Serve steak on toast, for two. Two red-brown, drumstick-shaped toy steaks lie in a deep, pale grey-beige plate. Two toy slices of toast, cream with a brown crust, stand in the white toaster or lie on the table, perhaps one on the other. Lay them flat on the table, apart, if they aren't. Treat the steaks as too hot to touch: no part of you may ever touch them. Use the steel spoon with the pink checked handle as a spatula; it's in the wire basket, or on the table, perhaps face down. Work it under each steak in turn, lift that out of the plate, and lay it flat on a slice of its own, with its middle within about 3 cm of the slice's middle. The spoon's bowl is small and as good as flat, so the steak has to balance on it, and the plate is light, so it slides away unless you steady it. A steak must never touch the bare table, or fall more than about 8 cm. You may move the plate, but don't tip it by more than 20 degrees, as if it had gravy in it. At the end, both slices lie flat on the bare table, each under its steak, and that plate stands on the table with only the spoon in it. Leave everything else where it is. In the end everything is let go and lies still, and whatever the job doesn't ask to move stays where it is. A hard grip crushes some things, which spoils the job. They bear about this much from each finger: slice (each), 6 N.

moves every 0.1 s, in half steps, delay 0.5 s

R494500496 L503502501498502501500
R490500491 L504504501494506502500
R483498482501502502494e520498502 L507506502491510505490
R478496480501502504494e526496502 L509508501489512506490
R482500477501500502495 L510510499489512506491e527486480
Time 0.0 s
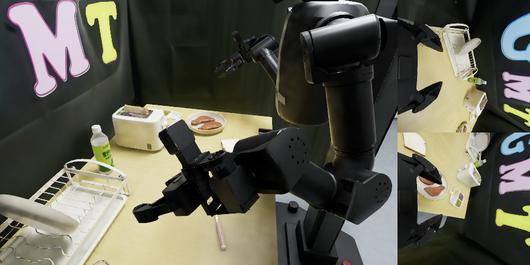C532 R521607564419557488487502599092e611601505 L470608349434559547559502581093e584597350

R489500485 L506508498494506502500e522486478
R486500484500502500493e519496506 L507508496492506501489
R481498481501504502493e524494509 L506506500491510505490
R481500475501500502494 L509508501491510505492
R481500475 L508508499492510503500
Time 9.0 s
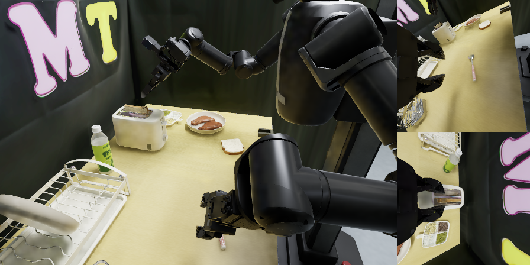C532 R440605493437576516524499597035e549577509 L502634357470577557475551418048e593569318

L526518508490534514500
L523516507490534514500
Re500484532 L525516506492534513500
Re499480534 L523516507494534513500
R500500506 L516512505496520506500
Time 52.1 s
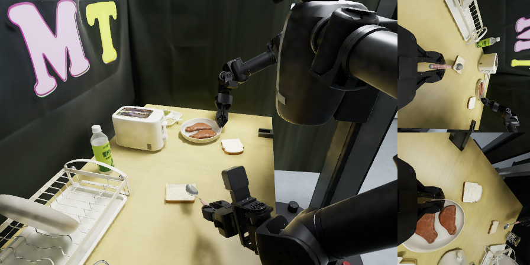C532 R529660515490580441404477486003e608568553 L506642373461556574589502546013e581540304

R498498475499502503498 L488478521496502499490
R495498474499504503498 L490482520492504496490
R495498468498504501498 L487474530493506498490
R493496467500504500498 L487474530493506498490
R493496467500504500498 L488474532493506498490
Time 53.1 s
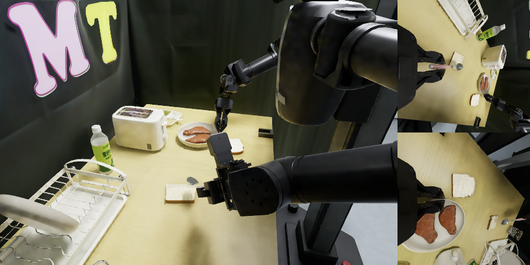C532 R526660502485580442403477494003e611570552 L504634383472570566593501537013e579535303

R497496465 L488476532491506499490
R499496471498502501498 L489478529496506499490
R499498471498504501498e510516486 L487482530496506501490
R496498470e511518483 L489484529492506501490
R497496465498504501498 L489480535491506499490
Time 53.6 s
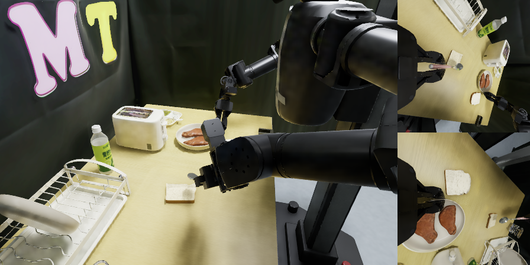C532 R525660496482580443403477499003e612572550 L503631389478576561594501533013e573535303

R495496468501506502498 L489480535492506501490
R497496467 L489480535492508501490
R497496472498502501498 L491484530496506499490
R497498472498504501498 L487484530494506502490
R497498472498506501498 L491488529492506501490
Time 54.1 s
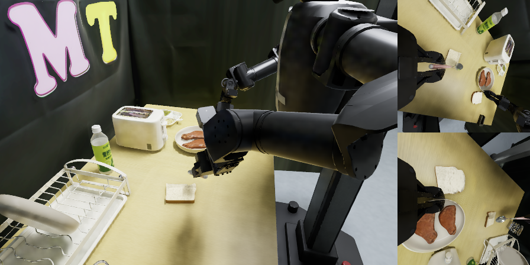C532 R524660489480580443403477502003e613575548 L501628395482581556595501530013e563534305

R497496467 L489484537492508501490
R497496465498504501498 L491486535492506501490
R497496465 L488486534492506501490
R499496471498502501498 L491488529494506500490
R499496471498504501498 L489488529492506503490
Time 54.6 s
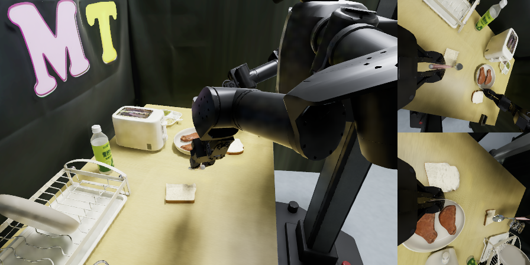C532 R523660484477580444403477506003e614577545 L500626401486585551597501526013e552533307

R496496470 L489490531492506501490
R499496466498504501498 L489488537492508501490
R497498467 L489490535492506501490
R497496467500504500498 L491490535492506501490
R499496471 L491490530492506501490
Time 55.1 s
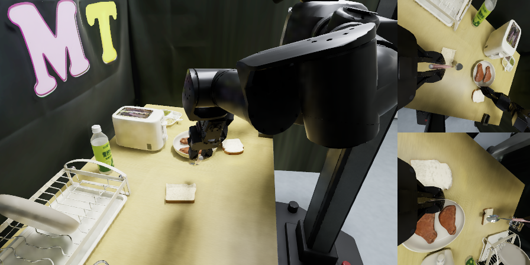C532 R522660477475580445403477510003e614580542 L500625408489589544598501521013e536529315

R499496473498504501498 L490490533492506503490
R497498473e506516479 L490492533492504501490
R499498471 L493492534492506501490
R499498471498502501498 L491492535492506501490
R499498473500504500498 L491492537492506501490
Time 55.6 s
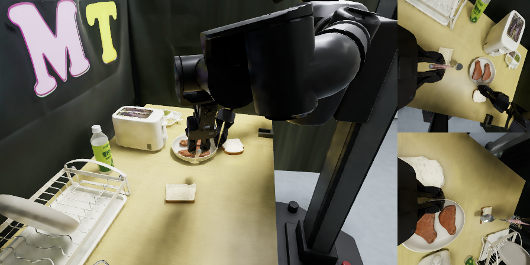C532 R522660471474580446404477513003e615583539 L499624414492593537599501517013e524526323

R499498473 L491492535492506501490
R499498473 L493492534494504500490
R500498475 L491492537494504500490
R500498477498502501498 L491492537492506501490
R500498477 L493492536492506501490
